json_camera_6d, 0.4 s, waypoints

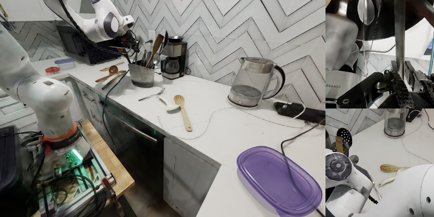R -176 -395 888, 31 27 91, -88 -26 39, 13. Camera 411, 0 -81 -58
{"arm": {"position": [-0.176, -0.395, 0.888], "rotation": [-0.346, 0.925, -0.159, -0.884, -0.264, 0.386], "gripper": 0.013}}

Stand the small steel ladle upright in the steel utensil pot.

{"arm": {"position": [-0.176, -0.375, 0.896], "rotation": [-0.359, 0.922, -0.146, -0.875, -0.278, 0.396], "gripper": 0.000}}
